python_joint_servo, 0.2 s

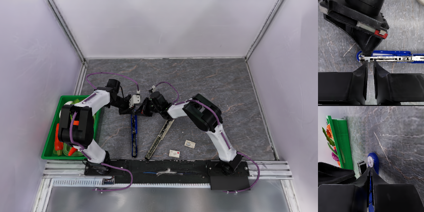R joints 47 132 73 28 -17 64, 316 168 21, 32 81 -48, 6 -53 -85, 0. L joints -7 95 57 -41 39 73, 297 184 66, 8 -64 -77, -100 -10 -3, 9. Camera -161 14 954, 48 2 -87, 1 -100 -2
right.servo_j([0.827, 2.311, 1.282, 0.482, -0.298, 1.122])
right.gripper.move(0.000)
left.servo_j([-0.130, 1.651, 0.993, -0.711, 0.674, 1.281])
left.gripper.move(0.009)

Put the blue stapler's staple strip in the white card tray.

right.servo_j([0.829, 2.310, 1.273, 0.468, -0.273, 1.118])
left.servo_j([-0.127, 1.667, 1.014, -0.701, 0.678, 1.283])
left.gripper.move(0.017)
